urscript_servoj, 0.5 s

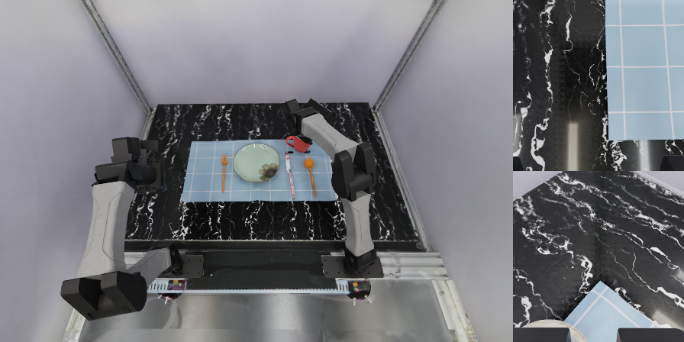R joints 23 127 111 -55 48 64, 483 -206 96, 49 -59 -64, -76 -65 2, 4. L joints 10 62 63 -61 4 9, 220 339 173, 49 1 -87, 0 -100 -1, 30. Camera -116 9 853, 51 1 -86, 0 -100 -1
servoj([0.4076, 2.2217, 1.9322, -0.9531, 0.8293, 1.1174]) # right
rq_move(241) # right
servoj([0.1726, 1.0816, 1.0979, -1.0720, 0.0666, 0.1518]) # left
rq_move(151) # left

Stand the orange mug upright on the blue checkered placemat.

servoj([0.4145, 2.1855, 1.8935, -0.9439, 0.8186, 1.1324]) # right
rq_move(255) # right
rq_move(146) # left
